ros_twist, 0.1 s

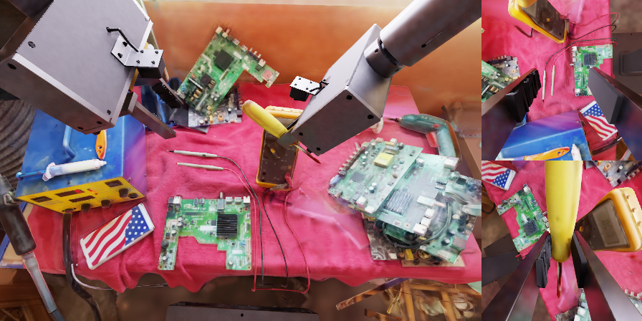R 511 -74 207, 3 43 -90, 88 -44 -18, 19. L 500 109 268, 0 -37 -93, -100 1 0, 49. Camera 294 -10 529, 46 4 -89, 4 -100 -2

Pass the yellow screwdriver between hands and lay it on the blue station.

right_twist: {linear: {x: -0.079, y: 0.205, z: -0.009}, angular: {x: 0.11, y: -0.21, z: 1.11}}
right_gripper: {position: 0.000}
left_twist: {linear: {x: 0.000, y: 0.000, z: 0.000}, angular: {x: 0.00, y: 0.00, z: 0.00}}
left_gripper: {position: 0.049}
